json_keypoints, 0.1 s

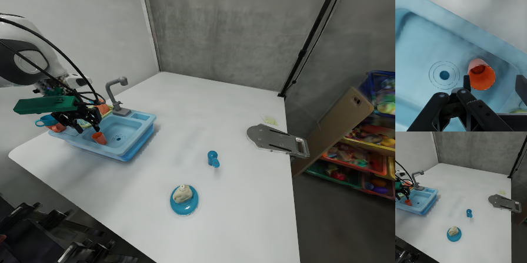R 466 215 130, -3 1 -100, -56 83 2, 59. Camera 288 -335 483, 67 28 -69, 39 -92 1
{"arm": {"points": [469.8, 214.5, 250.2, 488.6, 182.8, 129.4, 444.3, 248.0, 131.1]}}

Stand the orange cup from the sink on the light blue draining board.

{"arm": {"points": [473.4, 215.7, 250.2, 494.2, 183.3, 130.0, 450.6, 248.4, 130.4]}}
